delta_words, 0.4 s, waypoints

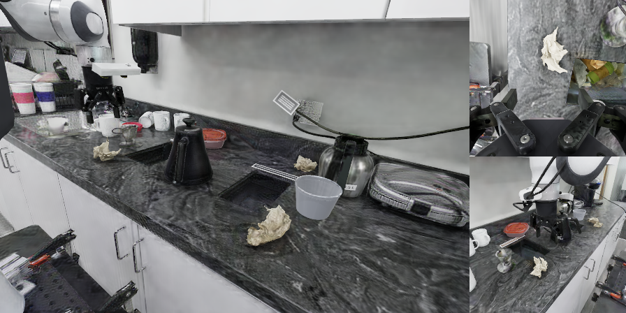R -405 204 740, 2 100 -1, 45 0 90, 88. Camera 356, 3 37 93, 100 -7 0

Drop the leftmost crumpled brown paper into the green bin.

R left 22 down 18 away 28 ccw 2 tipleft 1
